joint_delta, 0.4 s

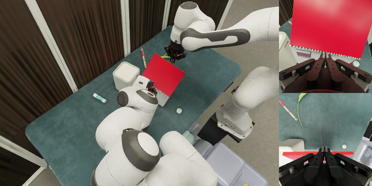R joints 5 -24 10 -143 8 121 38, 402 -129 300, 2 5 -100, -96 -29 -3, 1. L joints 84 44 -94 -161 -20 173 43, 401 28 174, 14 -74 -66, -96 -25 8, 1. Camera 1 499 1107, 39 -36 -85, -68 -74 0

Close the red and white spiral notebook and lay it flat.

R501514506511494488505499 L500503497501499499499499
